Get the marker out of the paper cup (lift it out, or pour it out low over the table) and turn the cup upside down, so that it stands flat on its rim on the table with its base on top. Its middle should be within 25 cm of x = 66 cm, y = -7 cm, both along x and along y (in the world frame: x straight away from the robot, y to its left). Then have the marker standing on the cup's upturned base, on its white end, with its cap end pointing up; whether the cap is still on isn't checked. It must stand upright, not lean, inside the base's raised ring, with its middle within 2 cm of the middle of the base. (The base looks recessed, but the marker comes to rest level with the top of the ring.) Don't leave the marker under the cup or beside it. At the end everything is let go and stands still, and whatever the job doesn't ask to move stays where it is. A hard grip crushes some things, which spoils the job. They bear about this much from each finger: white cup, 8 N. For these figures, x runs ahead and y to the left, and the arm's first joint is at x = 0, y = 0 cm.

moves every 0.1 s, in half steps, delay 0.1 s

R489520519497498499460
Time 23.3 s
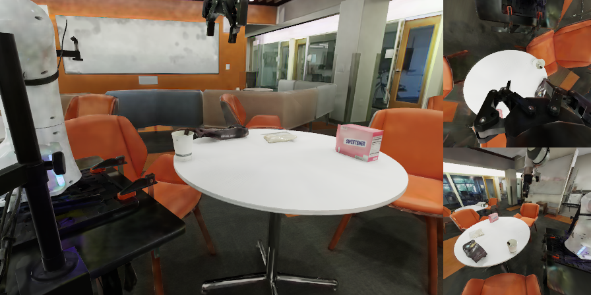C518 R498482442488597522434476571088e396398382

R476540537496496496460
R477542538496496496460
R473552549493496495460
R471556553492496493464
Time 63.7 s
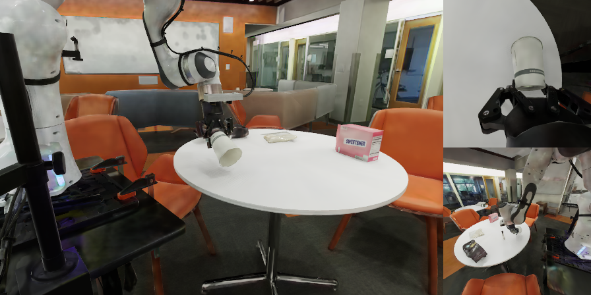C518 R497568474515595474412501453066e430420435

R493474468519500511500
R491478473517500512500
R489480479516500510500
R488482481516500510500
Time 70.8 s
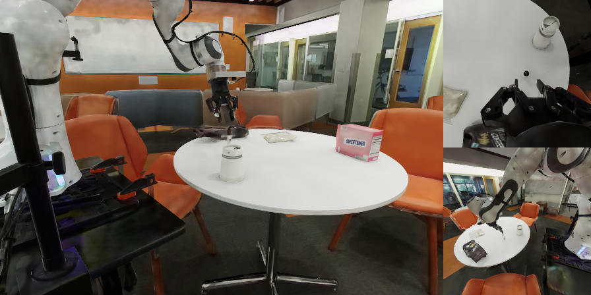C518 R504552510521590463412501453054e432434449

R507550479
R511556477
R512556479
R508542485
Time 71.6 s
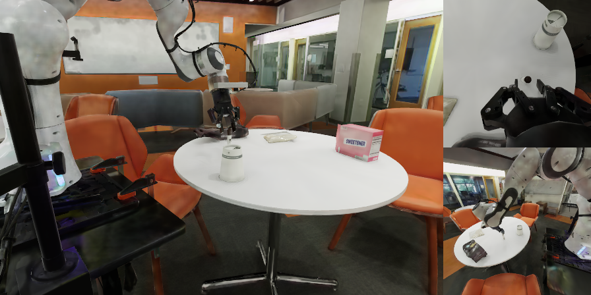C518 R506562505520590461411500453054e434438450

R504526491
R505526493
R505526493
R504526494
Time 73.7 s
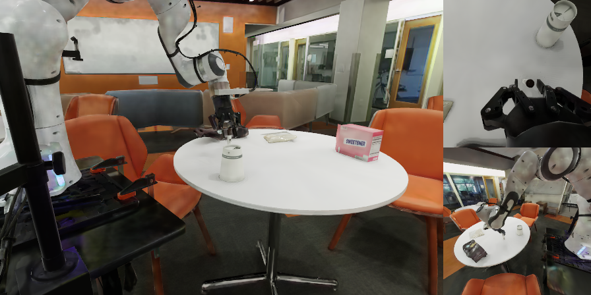C518 R507568504521591463412501453054e435439450

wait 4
R496500497
R491500496
R493500495498500501460
R494498496500500500460
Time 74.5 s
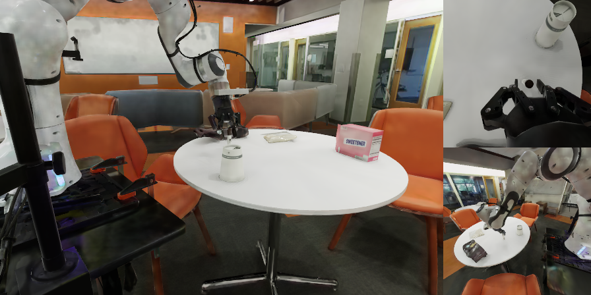C518 R507568503520591463412501453053e435438450

R497498499500500500460
R497498499500500500460
R500498500500500500467
R500498500500500500477
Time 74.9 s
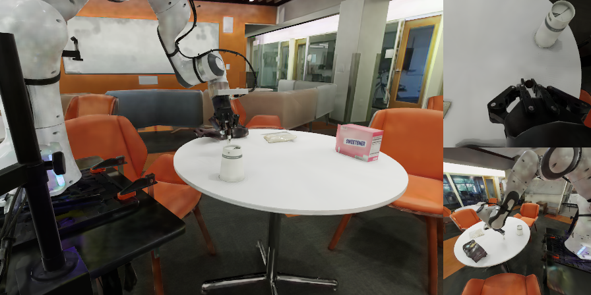C518 R506568503520591463412500453020e435438449

R500498500500500500482
R500498500500500500482
R500500500500500500482
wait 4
R500482500
R500464500
R500430487
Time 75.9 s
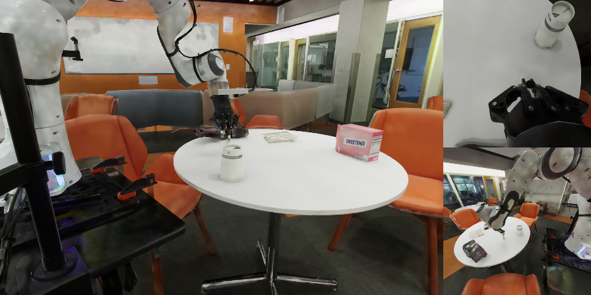C518 R506567503520591463412501453018e435437449

R499402471
R498376447
R498362429
R498358411
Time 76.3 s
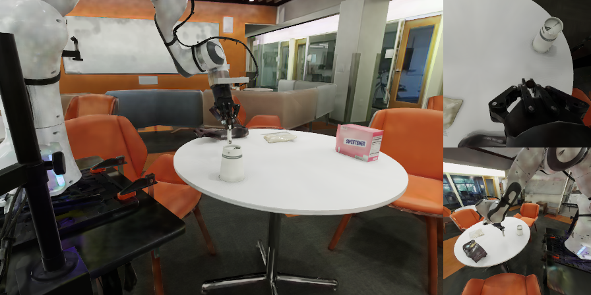C518 R507555501521591464411502454018e432430444

R497360401
R495394393
R494428389497496504490
R494456389497496504490
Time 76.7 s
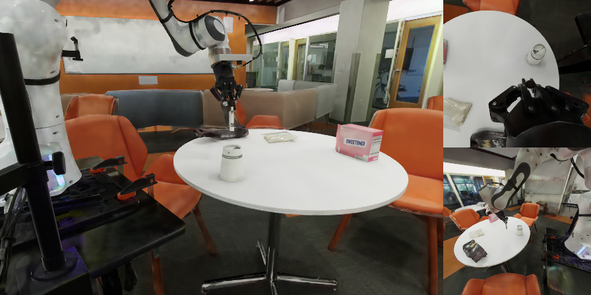C518 R508535489521591464411502455018e427417433

R494478418497496504490
R500488424
R504494424
R508498413503494501490
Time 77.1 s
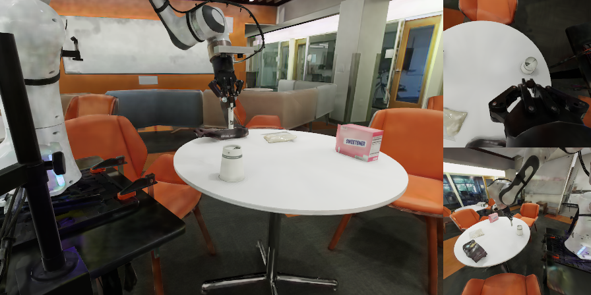C518 R507531475519590462411500455017e424411425

R508496431503494501490
R507496434503494501490
R507496443502494499490
R507500447502494499490
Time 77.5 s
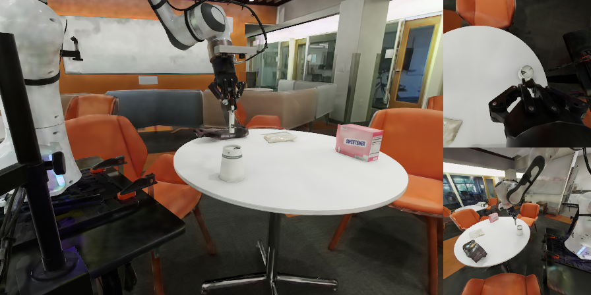C518 R508532463519590461411500455017e422408420

R508500453
R510500462
R510496475
R511498481
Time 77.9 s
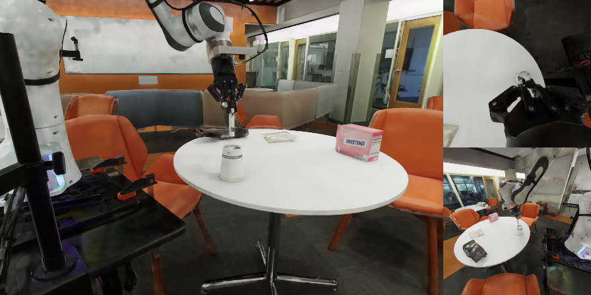C518 R507533456519590461411500455017e421406416

R511500486
R513502487
R515504486
R517504485
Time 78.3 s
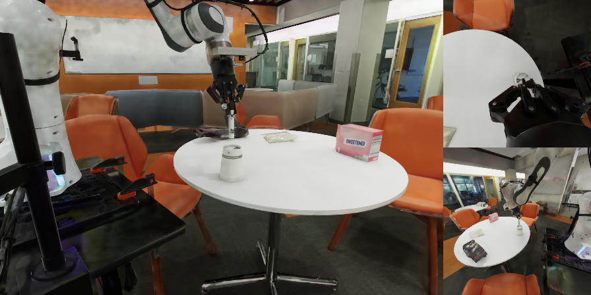C518 R507534454519590462411500455017e421406415

R515504486
R515500490
R515498495
R515494499
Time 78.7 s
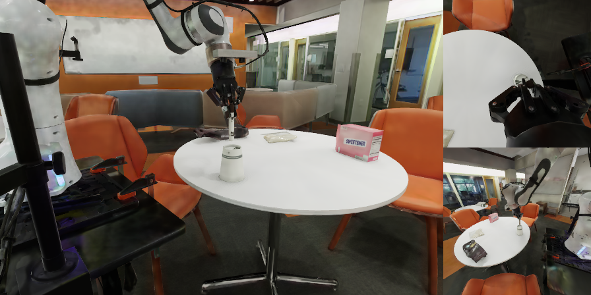C518 R507535452519590462411500455017e421406415

R516492501
R516492501
R516492501
R513494500
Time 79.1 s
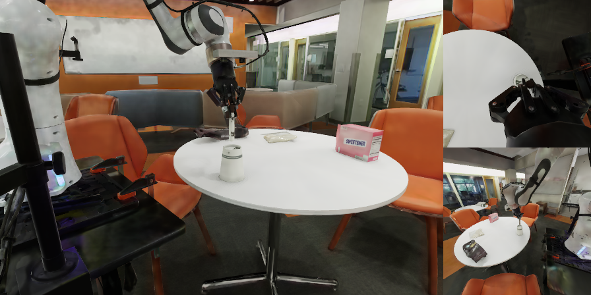C518 R508535451520590462411500454017e421405415

R510496502
R505498502
R504498503
hold
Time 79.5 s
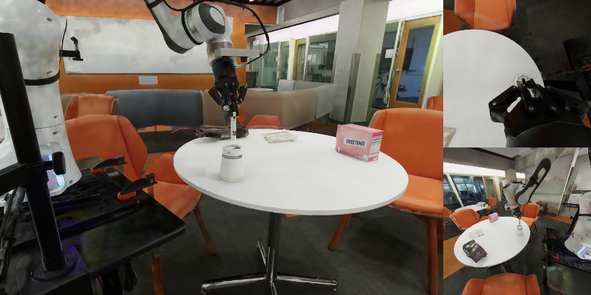C518 R509535451520591463412500453017e421405414

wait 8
R500510500
R500516500
R500522500
R500528500
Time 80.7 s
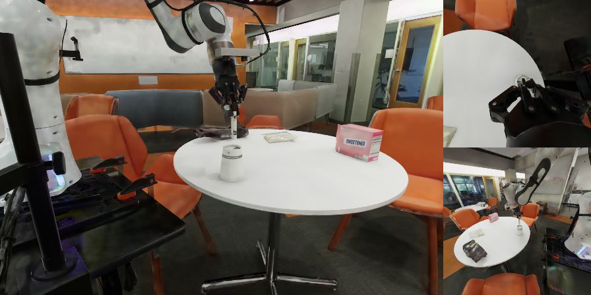C518 R509534451520591463412501453017e421405414

R501530502
R502532504
R502532504
R504528503
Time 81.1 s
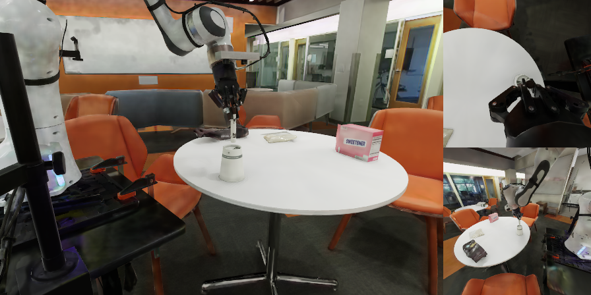C518 R509537451520591463412500452017e422406415

R504522503
R503516501
R503512501501504497540
R504512503501504497540
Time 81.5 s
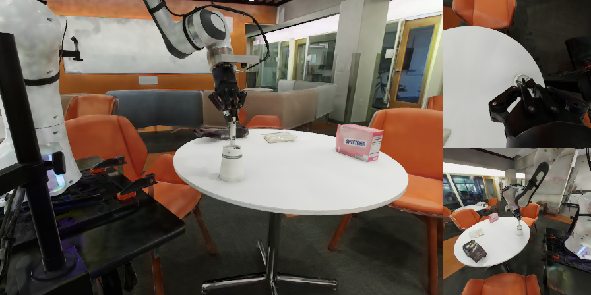C518 R509539452520591463412499452017e423407416

R503510501502504499540
R503508501502502499540
R503506501500502500535
R502502499500500500526
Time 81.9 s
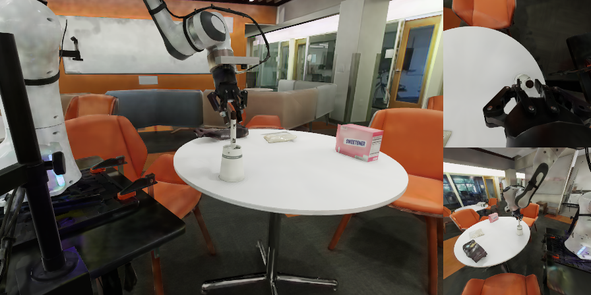C518 R509540452520591463412500453048e423407417

R500500500500500500516
R501498502500500500507
hold
hold
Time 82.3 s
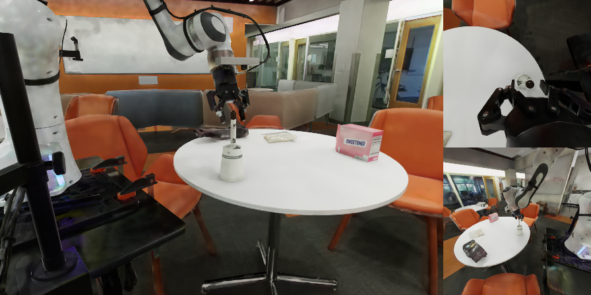C518 R509540452520591463412500453069e424407417

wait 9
R495482507
R491466513
R487442522
R478424527
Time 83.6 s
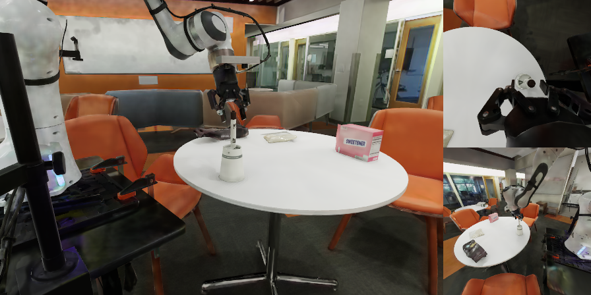C518 R510539453521591463412501453069e423407417

R471410530
R465406533
R462412530
R462422528
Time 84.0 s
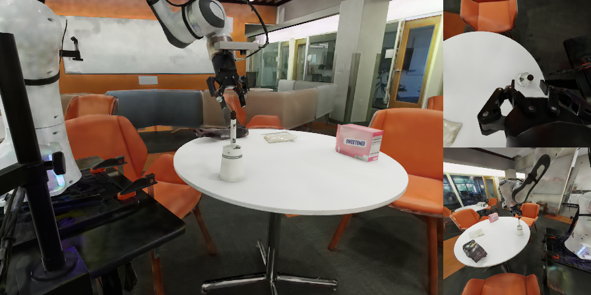C518 R509528457522590462412502453069e420405415

R469446518503500505500
R473468509501500506500
R477484503501500506500
R478492500502498508500
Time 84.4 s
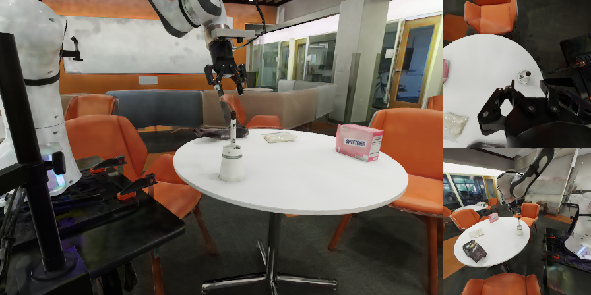C518 R507521460523590462412503454069e417403412

R479494502502498508500
R479494502502498508500
R480492501
R487492500
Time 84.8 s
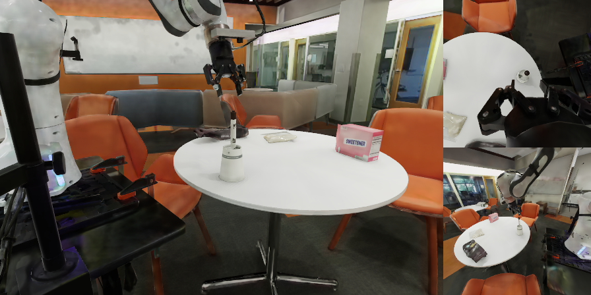C518 R506521460521590463412501453069e417403412

R490494498
R496498497
R497502495
R499506494
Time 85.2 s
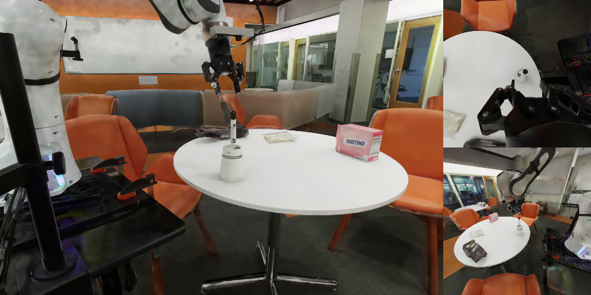C518 R505519461520591463412500453069e416403411

R500506496
hold
hold
hold
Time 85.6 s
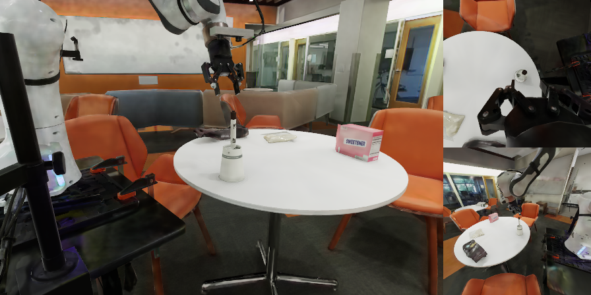C518 R504520460520591463412500453069e416403411

hold
hold
hold
hold
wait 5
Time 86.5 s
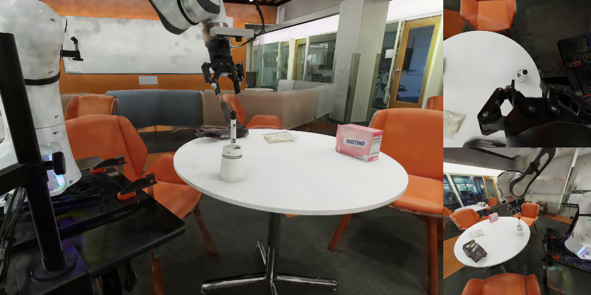C518 R505520460520591463412500453069e416403411

hold
hold
hold
hold
